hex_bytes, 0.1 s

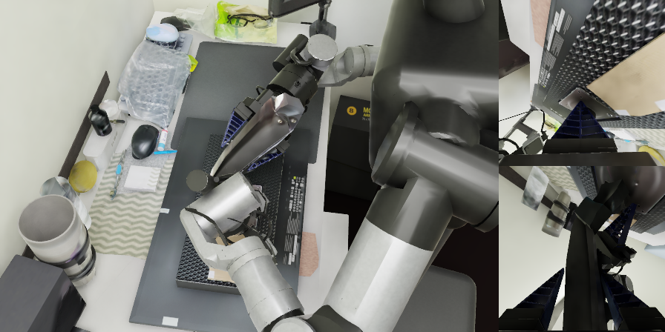R -23 782 617, -61 19 -77, 75 45 -49, 68. L -9 928 570, 16 88 45, -82 37 -43, 0. Camera 993, 0 80 60, 100 0 0

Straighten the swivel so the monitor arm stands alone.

8048097FC800800800BDA80980A80F7FB801813FE8
